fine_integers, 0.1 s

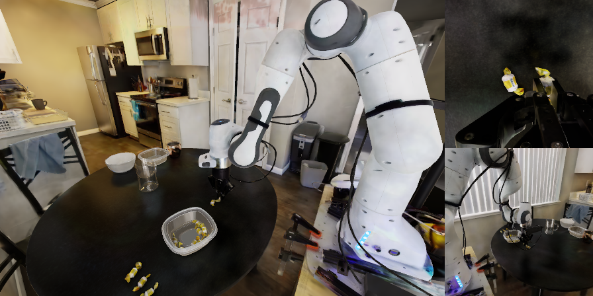R 502 67 59, 1 -2 -100, -99 11 -1, 13. Camera 139 592 578, 51 -76 -41, -83 -56 0
50231,6663,5892,20952,-23355,336,1254

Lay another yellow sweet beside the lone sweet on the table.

50143,6957,2724,21578,-22791,-54,0
